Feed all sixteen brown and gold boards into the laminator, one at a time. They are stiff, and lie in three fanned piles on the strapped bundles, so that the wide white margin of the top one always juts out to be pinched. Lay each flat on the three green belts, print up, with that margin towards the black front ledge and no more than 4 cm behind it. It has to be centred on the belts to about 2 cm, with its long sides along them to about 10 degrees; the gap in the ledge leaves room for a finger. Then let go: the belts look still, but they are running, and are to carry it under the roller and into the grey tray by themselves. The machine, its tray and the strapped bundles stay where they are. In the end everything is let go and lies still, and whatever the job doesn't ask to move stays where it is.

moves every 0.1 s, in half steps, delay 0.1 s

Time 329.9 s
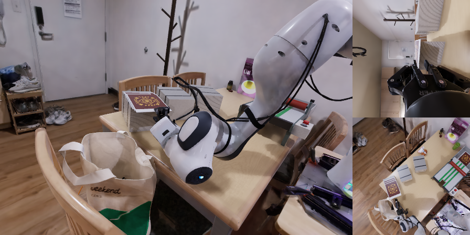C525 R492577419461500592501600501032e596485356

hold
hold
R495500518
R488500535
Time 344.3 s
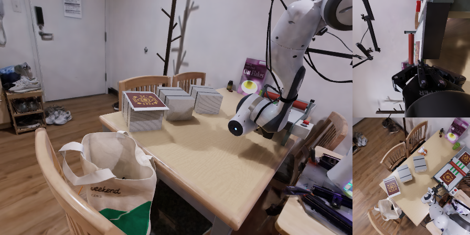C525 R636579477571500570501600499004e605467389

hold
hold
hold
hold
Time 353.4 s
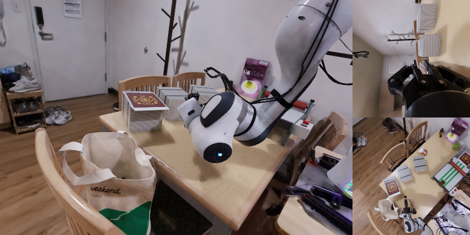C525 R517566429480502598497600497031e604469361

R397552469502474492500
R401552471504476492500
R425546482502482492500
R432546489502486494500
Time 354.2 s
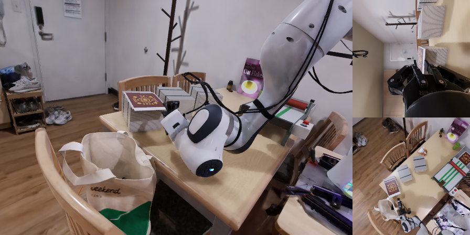C525 R498571422462498593497600501031e598478359

R457538512500496492500
R461536514498498492500
R465536516498500492500
R465536516498500492500
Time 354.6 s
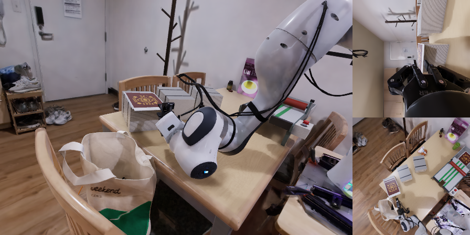C525 R494573422461498592497600501031e597482359

R467536514498500492500
R471536515498500492500
R477534513498500492500
R481532511498500492500
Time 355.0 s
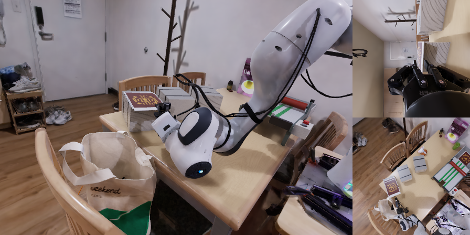C525 R491574423461498592497600501031e595484360

R486532509498500492500
R488530509498500492500
R488528509498500492500
R490528509498500492500
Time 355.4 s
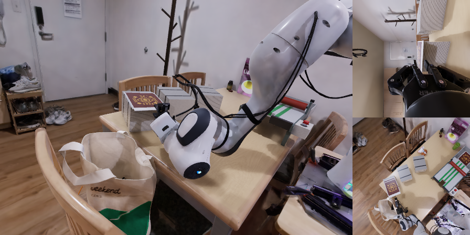C525 R491574423461498592498600501031e595485360

R492524510498500492500
R494518506
R498510504
hold
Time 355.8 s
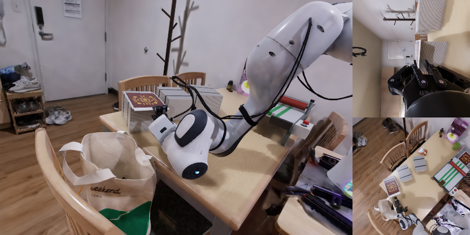C525 R489578424460499592501600501031e594487361

hold
R504498498
R504498498
R504498498
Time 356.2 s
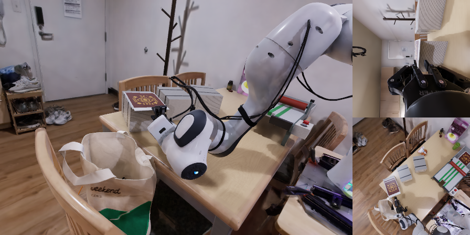C525 R489578424460499592501600501031e594487361

R504498498
R504498498
R504498498
R502498498
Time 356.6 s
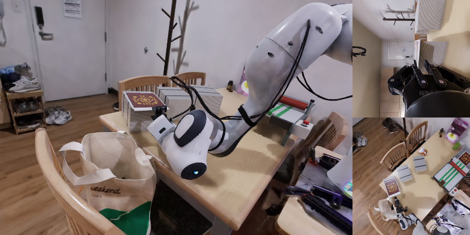C525 R489578424461500592501600501031e594487361

R502496498
R502496498
R502496498
hold
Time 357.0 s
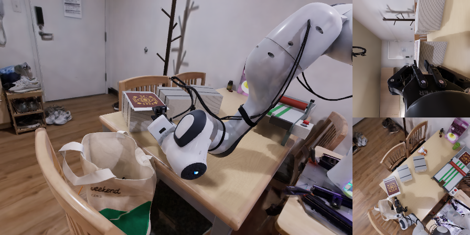C525 R489578424461500592501600501031e594487360

hold
hold
hold
hold
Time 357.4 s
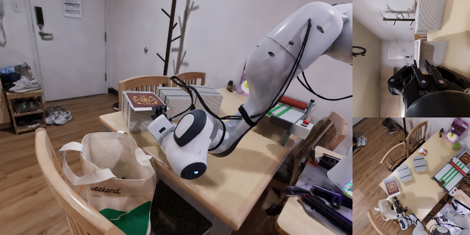C525 R489577424461500592501600501031e594487360

hold
hold
R497500518
R490500536
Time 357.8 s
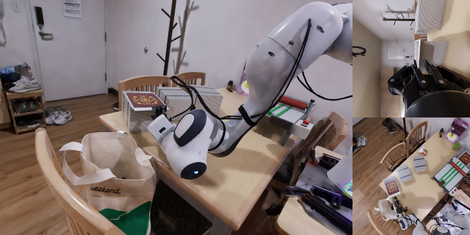C525 R489577424461500592501600501031e594487361

R484500545
R478502549
R476502535
R477502519
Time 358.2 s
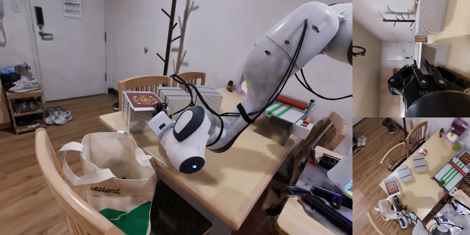C525 R489577431462500593502600500031e594487362

R478502505
R478504499
R478504499
R480504499
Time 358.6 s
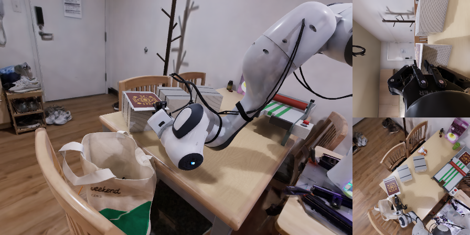C525 R489577431463501593502600500031e594487363

R482504501502496502469
R486508501502496502469
R492508504500498502472
R496508502500500502482
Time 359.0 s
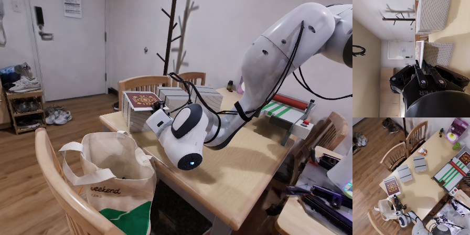C525 R487577431460500592502600501010e593488363

R498504500498500502491
hold
hold
hold
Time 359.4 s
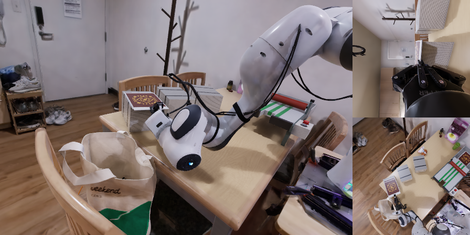C525 R486577431461500592501600501004e593489364

hold
hold
hold
hold
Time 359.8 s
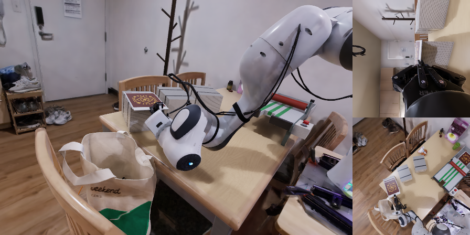C525 R486578431460500592501600500004e593489364

hold
R504498500
R504488500
R504478500
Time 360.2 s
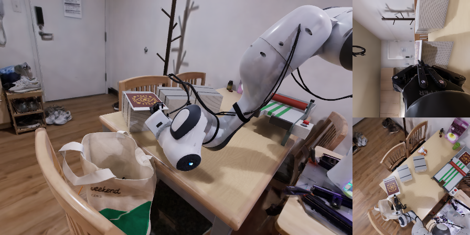C525 R486578431460500592501600500004e593489364

R506464494
R511452487
R513458489
R516470491
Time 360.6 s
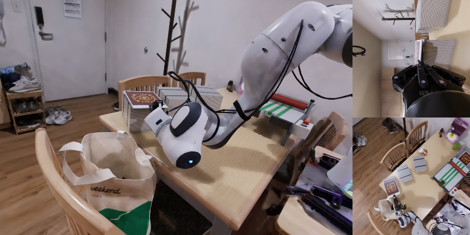C525 R485574430460500592499600499004e594487364

R516480497
R516488499504500494497
R514490499504500494497
R512488499504500494497
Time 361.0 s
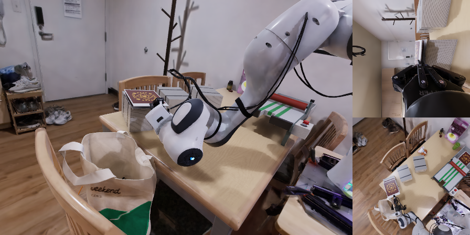C525 R486573430460501592499600499004e595485364

R510486498
R506486498
R504488500
R502492502
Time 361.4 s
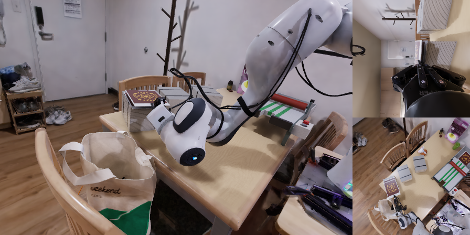C525 R487572429460501592501600499004e595483363

R500498502
R500500502
hold
hold
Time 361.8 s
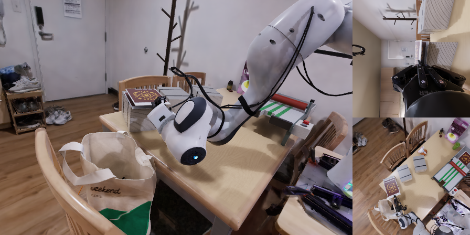C525 R488571429460501592502600500004e595483363

hold
hold
hold
hold
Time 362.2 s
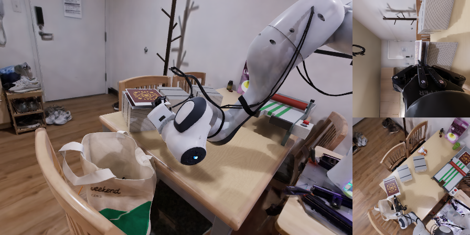C525 R488571429460500592502600500004e595483363

hold
hold
hold
hold
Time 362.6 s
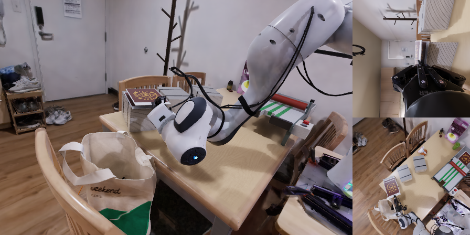C525 R488571429460500592502600500004e595483363

hold
hold
hold
hold
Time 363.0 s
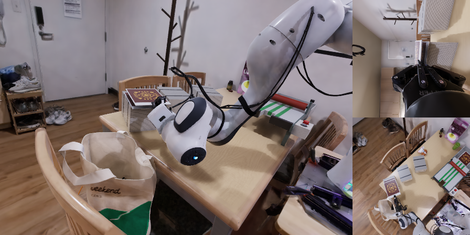C525 R488571429460500592502600501004e595483363

hold
hold
hold
hold
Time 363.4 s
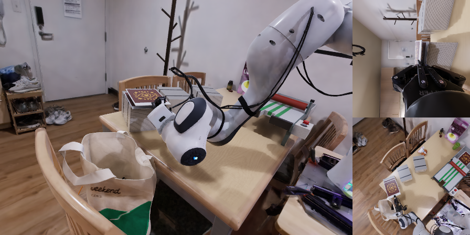C525 R488571429460500592502600501004e595483363

hold
hold
hold
hold
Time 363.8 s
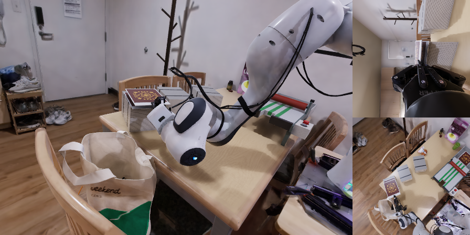C525 R487571429460500592501600501004e595483363

hold
hold
hold
hold
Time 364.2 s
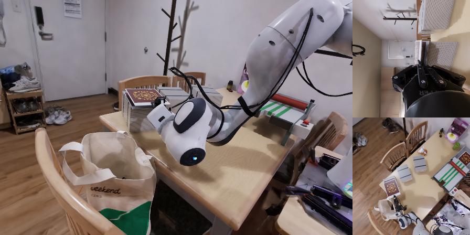C525 R487571429460500592501600501004e595483363

R528492503500506500497
R556482507500512500497
R582480512498516500497
R601478513498518498497
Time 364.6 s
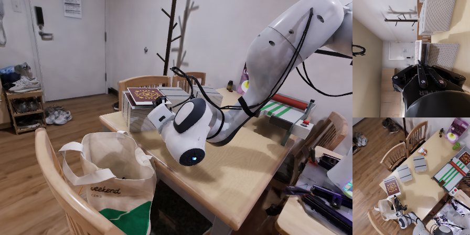C525 R491570431464498593501600502004e596482363

R613478516496520498497
R617476520496520498497
R619478520496520498497
R619478520496520498497
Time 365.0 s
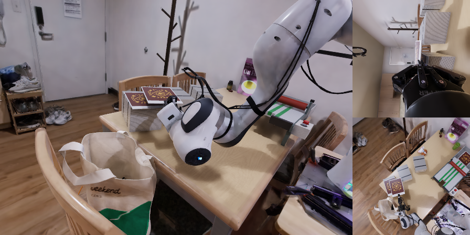C525 R504569434473498596501600503004e598478363

R619478520496520498497
R619478520496520498497
R619478520496520498497
R617478520494520498497
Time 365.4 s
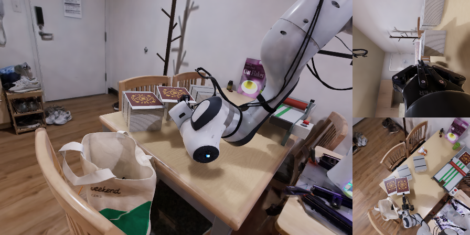C525 R518567439483497599503600503004e600473363

R617478520494520498497
R617478518494522500497
R617480520496522500497
R617480520496522500497
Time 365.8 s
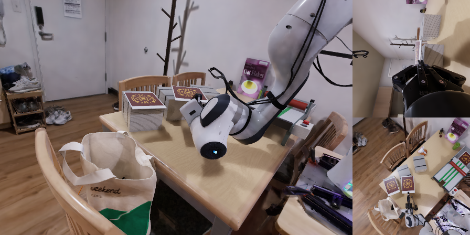C525 R532565443494497600504600503004e603468364

R615482520496522500497
R615482520494522500497
R615484522494524500497
R615484522494524502497
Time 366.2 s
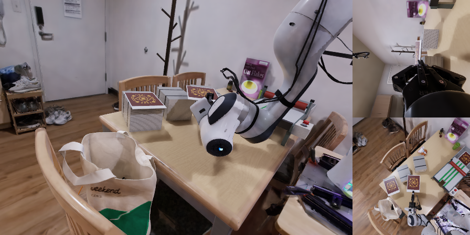C525 R546564446505497600505600503004e605465365

R615484522494524502497
R615484522494524502497
R615484522494524502497
R613486522494526504497
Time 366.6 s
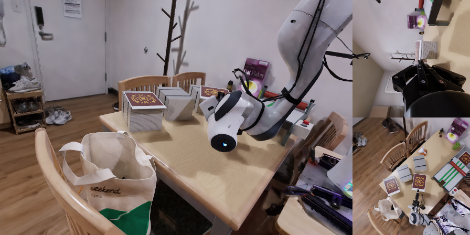C525 R560563450517497598505600502004e607462367

R613486520494526504497
R613486520494526504497
R613488520494526504497
R613488520494526504497
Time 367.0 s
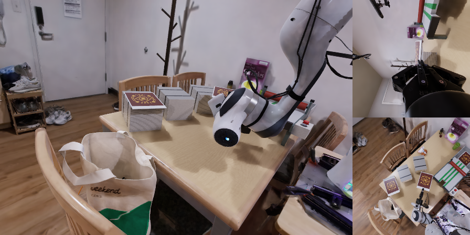C525 R573563454528497596505600502004e609460369

R613490520494528504497
R613490518496528504497
R611492517496528504497
R609494517496528504497e530470536
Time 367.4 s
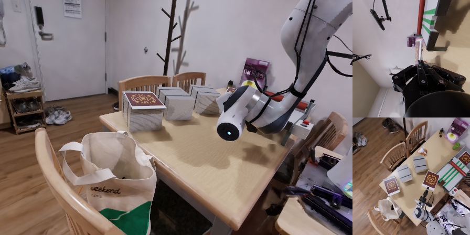C525 R587562458540497591504600501004e611458372

R609496517496528504497e530472538
R609496517496528506497
R609500515496526506497
R607502513496526506497
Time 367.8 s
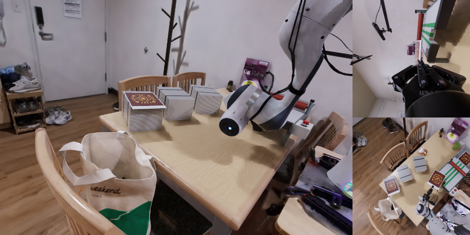C525 R603563464554497584504600501004e611458377

R605504513496526506497
R605508515496526506497
R601518519496524508497
R599526521496524508497
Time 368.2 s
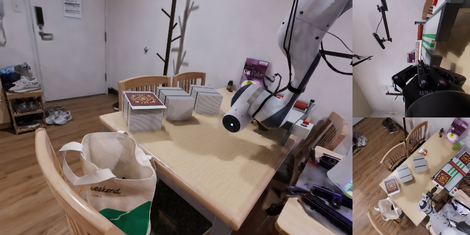C525 R617563468564496577504600502004e612457382

R593540525494520508497
R585550524496518508497
R563546517496512506497
R547548514496508506497
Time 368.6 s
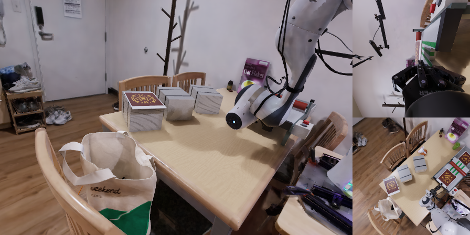C525 R629567472570497571503600502004e611459386

R531546512496504506497
R523546513496502506497
R519542515496500506497
R513532515496500504497
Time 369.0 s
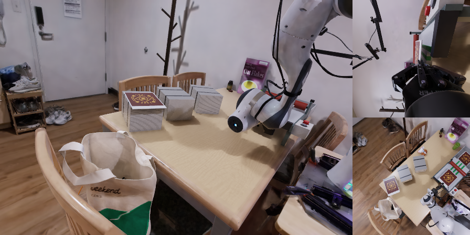C525 R633571473572497570503600501004e609462388

R509530514
R505528514496498504497
R503530514496498506497
R503530514496498506497
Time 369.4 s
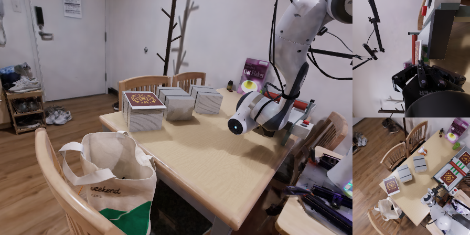C525 R635575474572497569503600501004e607465389

R505530514496498506497
R503526512496498504497
R504522510
R502518510
